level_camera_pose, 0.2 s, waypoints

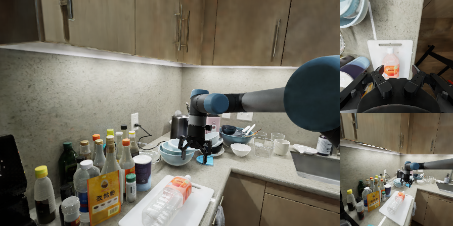R 114 364 718, -6 98 -18, 88 -3 -47, 85. Camera 524, 1 21 98, 100 -3 0
R528591430494598482588497453085

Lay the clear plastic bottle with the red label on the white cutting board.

R529590430494598483588497453085
